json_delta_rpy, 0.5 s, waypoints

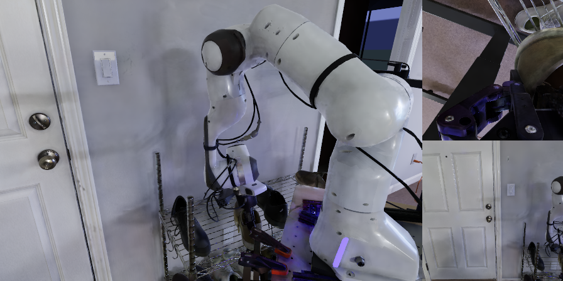R 251 -227 -176, -31 15 -94, 25 -94 -23, 9. Camera 86 527 471, 39 -86 -34, -91 -41 0

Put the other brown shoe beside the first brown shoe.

{"arm": {"position": {"x": 12.1, "y": -28.2, "z": 141.3}, "grip": 0.00}}
